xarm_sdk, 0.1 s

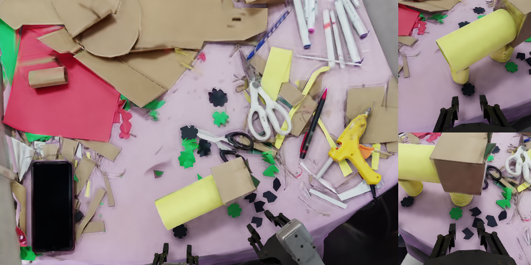R 194 -77 54, 75 34 -57, 41 -91 0, 34. L 181 83 47, 79 -24 -57, -29 -96 0, 35. Camera 172 45 1039, 21 -5 -98, -22 -97 0
right.set_servo_cartesian([194.2, -77.0, 54.0, 179.9, -55.4, 24.5])
right.set_gripper_position(399)
left.set_servo_cartesian([180.7, 83.0, 46.8, -179.9, -55.1, -16.8])
left.set_gripper_position(407)

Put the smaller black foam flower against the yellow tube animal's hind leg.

finish()
